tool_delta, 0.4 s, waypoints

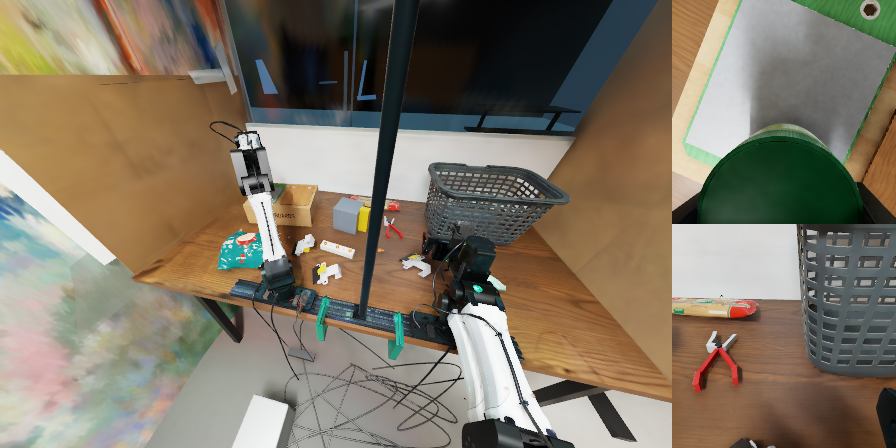R 358 437 466, 16 16 98, 99 2 -16, 110. L -344 431 813, -10 94 33, 96 -1 30, 66. Camera 621, 0 63 78, 100 0 0

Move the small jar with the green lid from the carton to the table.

R500500500 L425564448481505552489
